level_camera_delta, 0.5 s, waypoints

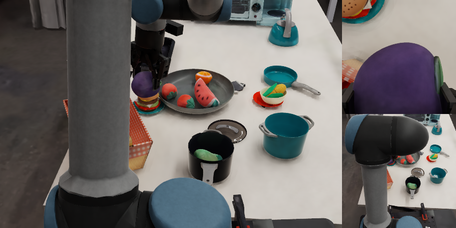R -69 576 984, -11 99 -5, 75 5 -66, 58. Camera 737, 0 57 82, 100 0 0

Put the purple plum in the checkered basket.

R441489361493499501460
